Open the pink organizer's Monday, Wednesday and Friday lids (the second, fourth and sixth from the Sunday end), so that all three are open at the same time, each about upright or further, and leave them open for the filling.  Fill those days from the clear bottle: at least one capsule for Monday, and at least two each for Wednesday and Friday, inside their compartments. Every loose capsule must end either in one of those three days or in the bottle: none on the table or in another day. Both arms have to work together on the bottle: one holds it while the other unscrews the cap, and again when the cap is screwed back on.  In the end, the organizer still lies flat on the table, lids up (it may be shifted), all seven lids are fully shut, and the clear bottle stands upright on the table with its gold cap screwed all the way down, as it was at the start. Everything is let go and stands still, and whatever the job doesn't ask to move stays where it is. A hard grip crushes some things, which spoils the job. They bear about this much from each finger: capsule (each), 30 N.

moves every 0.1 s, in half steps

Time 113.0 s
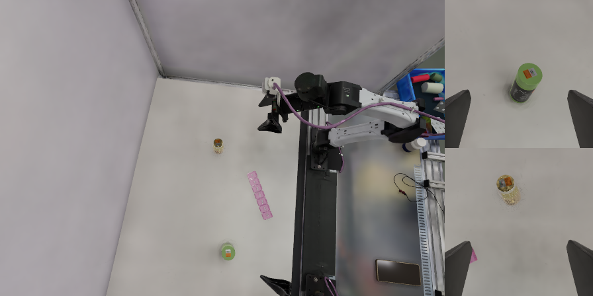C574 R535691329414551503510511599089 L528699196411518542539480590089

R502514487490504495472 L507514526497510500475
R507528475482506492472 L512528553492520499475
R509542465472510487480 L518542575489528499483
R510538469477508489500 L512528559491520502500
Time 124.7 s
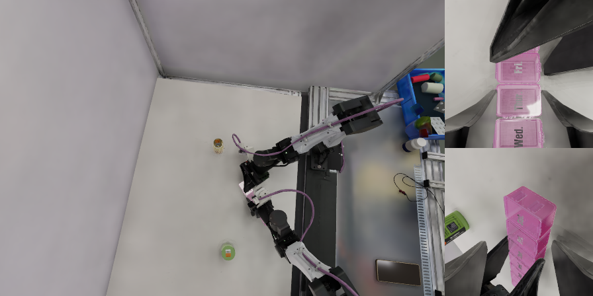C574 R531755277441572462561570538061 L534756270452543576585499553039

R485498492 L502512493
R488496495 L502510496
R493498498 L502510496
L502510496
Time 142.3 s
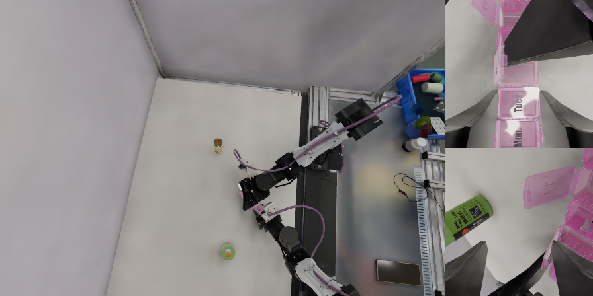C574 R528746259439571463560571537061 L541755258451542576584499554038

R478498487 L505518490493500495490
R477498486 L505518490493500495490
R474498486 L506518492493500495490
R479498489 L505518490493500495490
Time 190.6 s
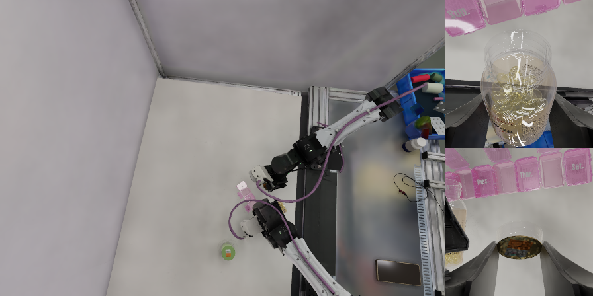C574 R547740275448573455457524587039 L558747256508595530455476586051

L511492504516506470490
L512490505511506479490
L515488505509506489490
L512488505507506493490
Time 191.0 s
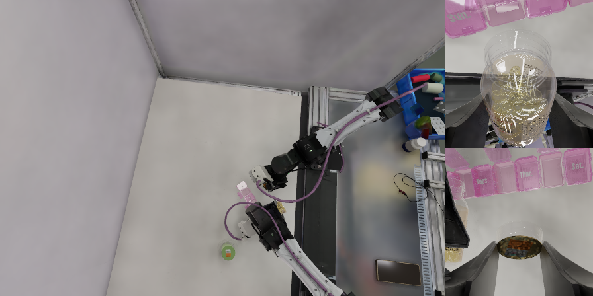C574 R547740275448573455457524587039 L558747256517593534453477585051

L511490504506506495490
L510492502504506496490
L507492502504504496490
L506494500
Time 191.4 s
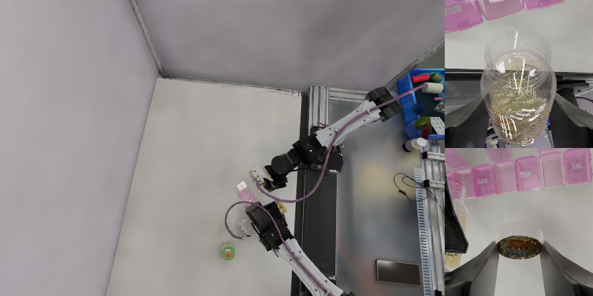C574 R547740275448573455457524587039 L559747257519592536454476586051

L501496499
hold
hold
hold
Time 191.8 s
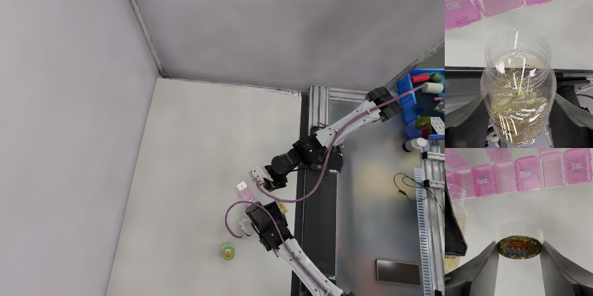C574 R547740275448573455457524587039 L559747257520591536455476586051

hold
L475500487502500496490
L450500477503500492490
L479500489502500493490
L521500508499502493490
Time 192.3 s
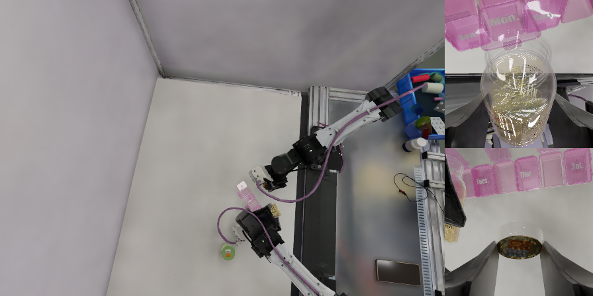C574 R547740275448573455457524587039 L553747253521590538451476584051

L523496514500506497490
L505494506500506497490
L475496493
L474496491
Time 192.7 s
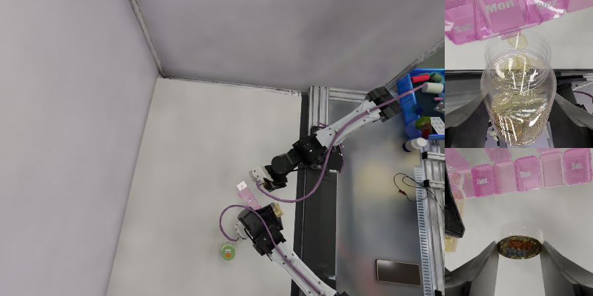C574 R547740275448573455457524587039 L555747254522590538453476585051

L491498502
L513496512
L522496516
L526496517
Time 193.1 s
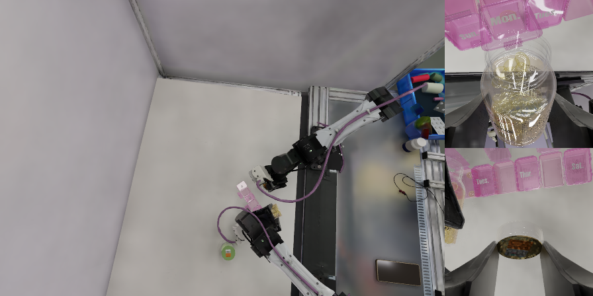C574 R547740275448573455457524587039 L554747253522590538453476585051

L527496519
L526498517
L525498516
L520498514
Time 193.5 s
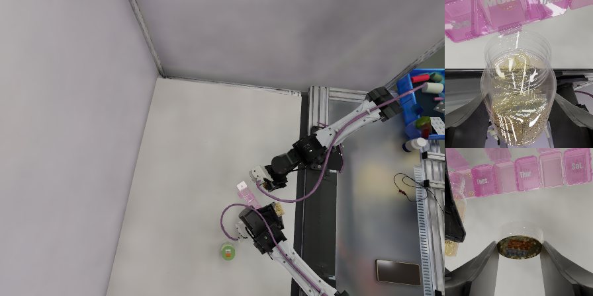C574 R547740275448573455457524587039 L557747255524590537454477586051

L515498511
L509496510
L507496507
L507496507
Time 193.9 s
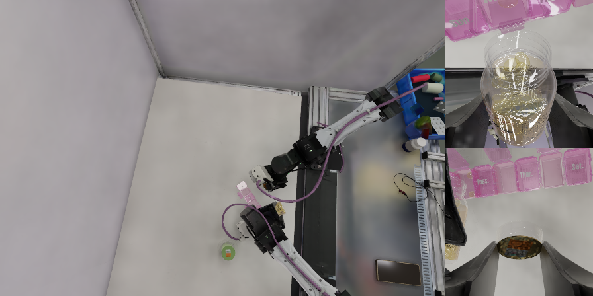C574 R547740275448573455457524587039 L558747255524590537453477585051

L507496507
L505496506
L501496504
L499496501
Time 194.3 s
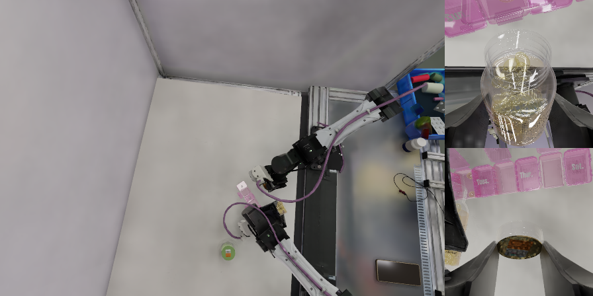C574 R547740275448573455457524587039 L559747256524590537453477585051

L497496500
hold
hold
hold
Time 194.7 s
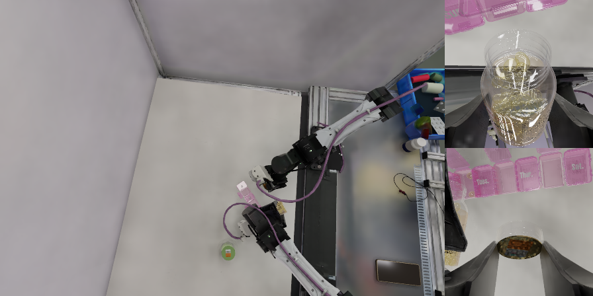C574 R547740275448573455457524587039 L559747256523590538453476585051

hold
hold
hold
R488500516501498501490 L503502500493500514490
R477502531501496501490 L507504502487500528490
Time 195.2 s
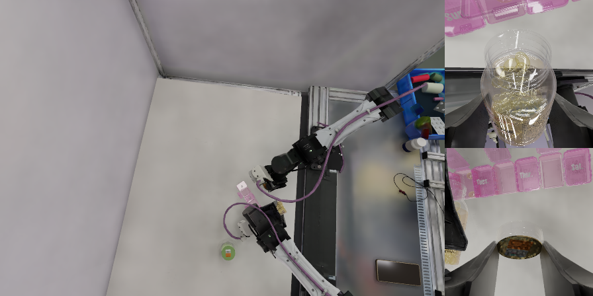C574 R546739276448572455457523587039 L559747256521591536454476586051

R469502543501494501490 L494504521487500530490
R470504545501490499490 L478500538490498528490
R485510529502488496490 L462502536493496519490
R495516518502486493490 L454502541495494512490
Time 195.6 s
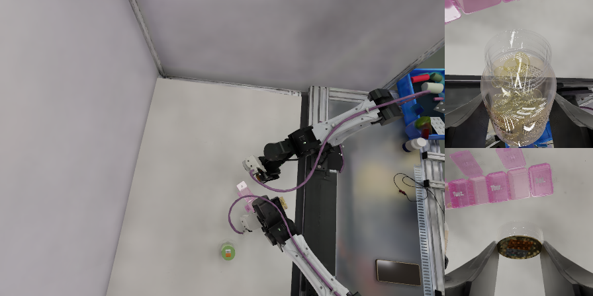C574 R540738283445571455457522588039 L559746260509594533459473587051

R502518514502486493490 L462510536494496505490
R499518514502488493490 L470514532494496500490
R499516514502490493490 L474512528493498498490
R501516510500490494490 L479510521495498497490
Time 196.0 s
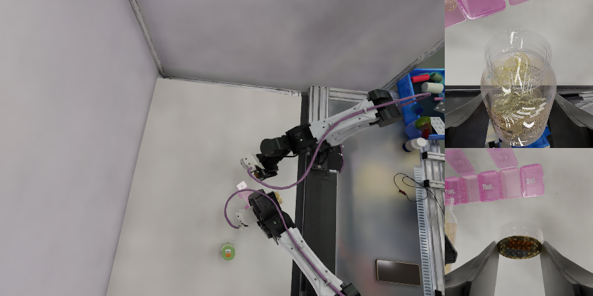C574 R538738285447571455455522587039 L555747265507594533459473587051

R502516509499490493490 L480508520495498497490
R505516506499492493490 L487510512495498497490
R507516502501494492490 L484508506498498489490
R510516496501494492490 L481508503503498479490
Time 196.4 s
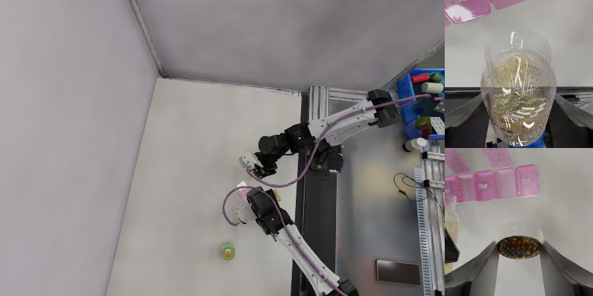C574 R538738287447571454454522586039 L554747267508594533459473587051

R510516496499494493490 L477504504506498471490
R510516496499494493490 L479504503506500473490
R510518496499494493490 L486502502504502480490
R509516498499496493490 L497500503502504487490
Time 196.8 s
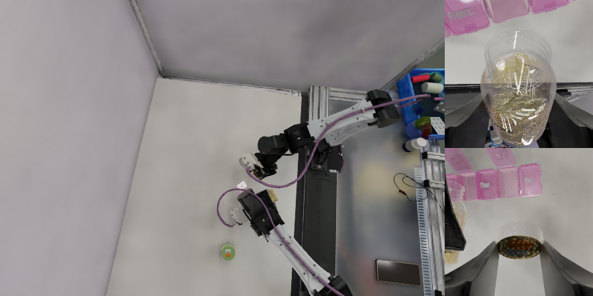C574 R538739286449572453453522585039 L551747267515592535454475585051

R507512499 L501500504502504490490
R504508502 L498502504501502492490
R504504502 L497502505501502492490
R503504503 L496504504500502494490
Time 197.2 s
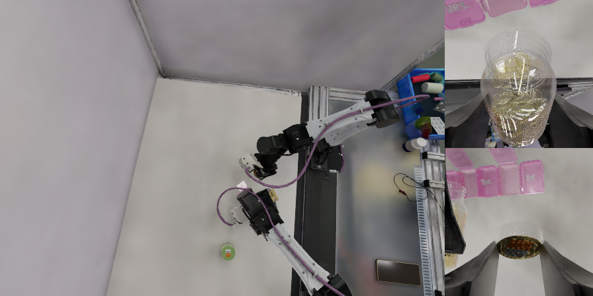C574 R539739286450572452452524585039 L552747268518591536455475586051

R501504501 L496504498
R503504500 L496504496
R503504500 L497500497
R503504500
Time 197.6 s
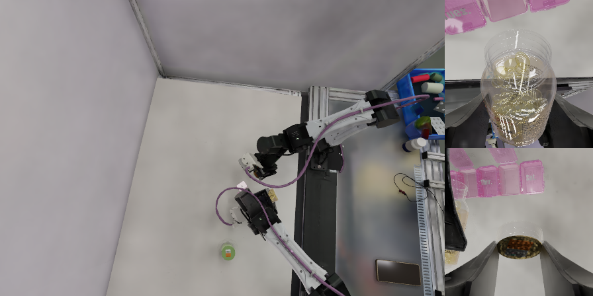C574 R539739286450572452452524585039 L551747267520591536455476586051

R503504500
R503504500
R503504500
R503504500
R503504500
R503502500
R501502501
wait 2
L481500493502502496490
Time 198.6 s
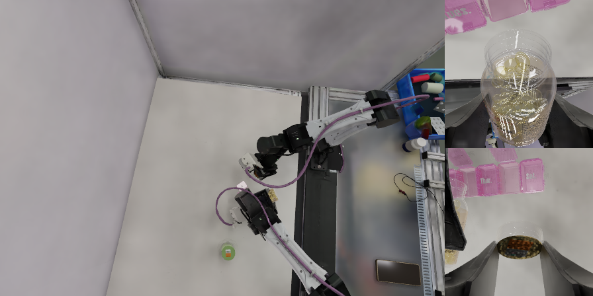C574 R539740286451572452452524585039 L551747268520591536455476586051

L461498486504504489490
L488500495504502489490
L525502504502502490490
L530500498500504494490
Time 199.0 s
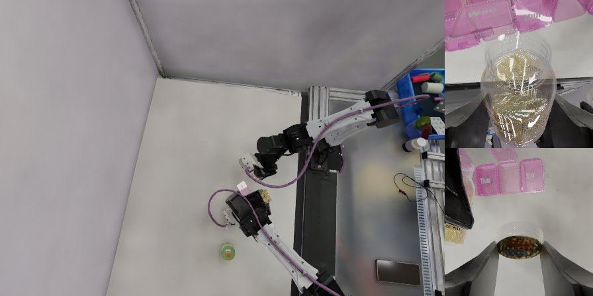C574 R539740286451572452452524585039 L546747267522590537453476585051

L515500492500506494490
L487498482
L495500486
L507500493
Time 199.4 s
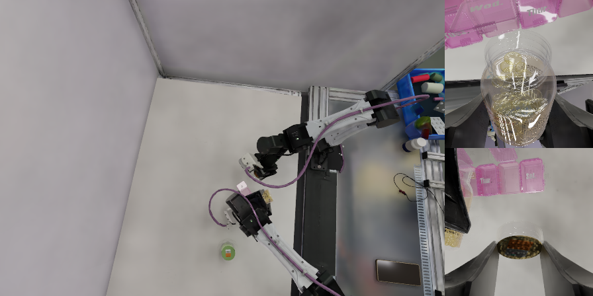C574 R539740286451572452452524585039 L546747267523590538454476586051

L524502503
L528502505
L534502505
L535502506
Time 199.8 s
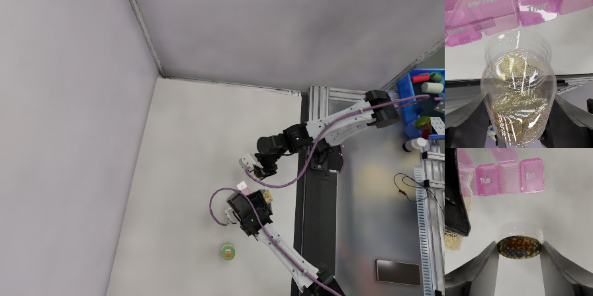C574 R539740286451572452452524585039 L547747267524590537455476586051

L535504506
L530502503
L523502501
L517502501
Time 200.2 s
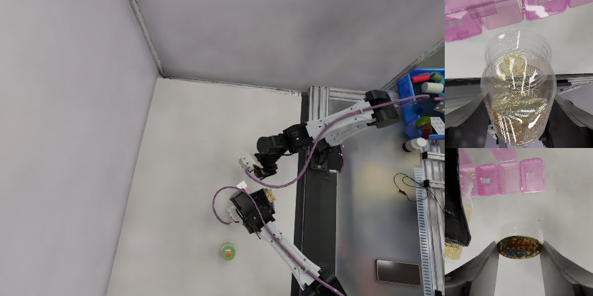C574 R539740286451573452452524585039 L550748268525590537455477586051

L516500500
L514500498
L516500497
L514498498
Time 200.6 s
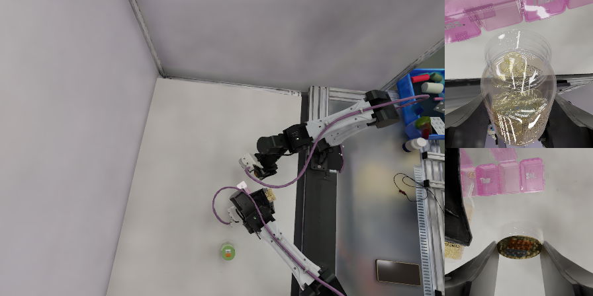C574 R539740286451573452452524585039 L550748268524590537455477586051

L514498498
L513494499
L508490501
L503486503
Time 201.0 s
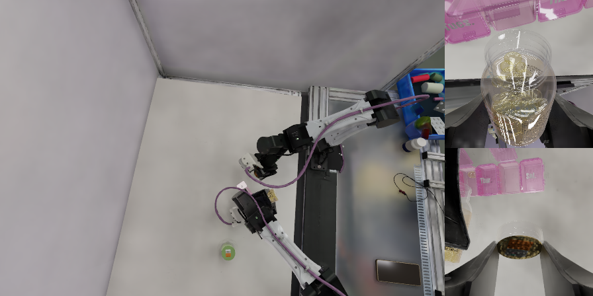C574 R539740286451573452452524585039 L552749268525590536455478586051

L497488503
L497494503
hold
hold
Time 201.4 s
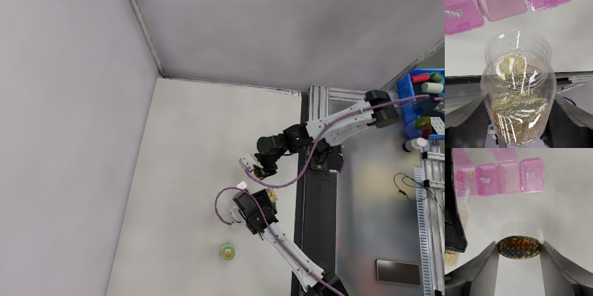C574 R539740286451573452452524585039 L552747268524589538455476586051

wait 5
L475502490500500497490
L450500480
L478500490
L511502504
L511510498498502494490
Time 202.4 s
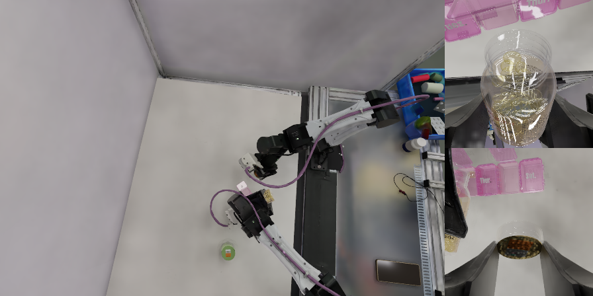C574 R539740286451573452453524585039 L548746267523589539454475585051

L496510493498502494490
L473510481
L473510481
L487510488
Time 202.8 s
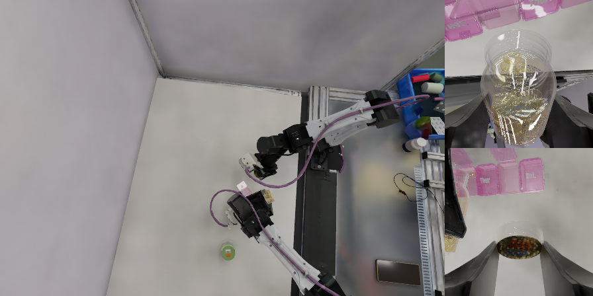C574 R539740286451573452453524585039 L547746266524589539454475585051

L507510499
L517510504496504496490
L520510504
L525510507
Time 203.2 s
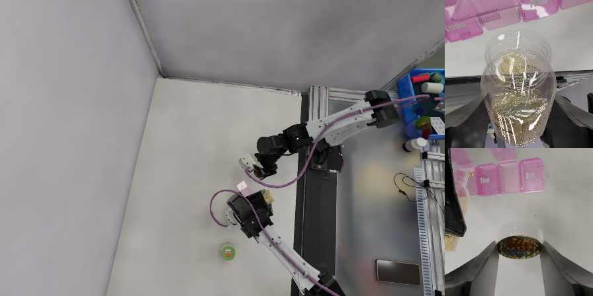C574 R539740286451573452453524585039 L548746267524589539454475585051

L525510507
L524510506
L518510503
L513512499
